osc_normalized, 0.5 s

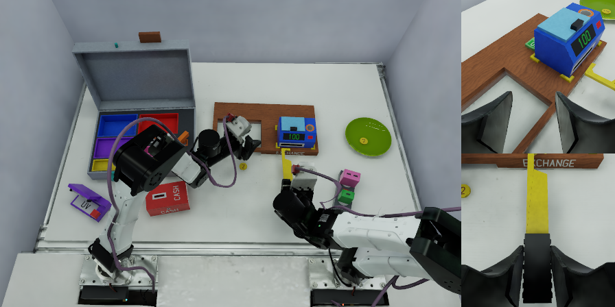R 218 -165 69, 87 1 -49, 0 -100 -3, 30. L 399 -58 82, 61 -78 -9, -79 -62 0, 50. Camera -166 6 976, 49 0 -87, 1 -100 0

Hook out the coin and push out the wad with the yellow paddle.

[-0.030, 0.002, 0.001, -0.007, 0.000, -0.005, 0.63, 0.000, 0.000, 0.000, 0.000, 0.000, 0.000, -0.13]
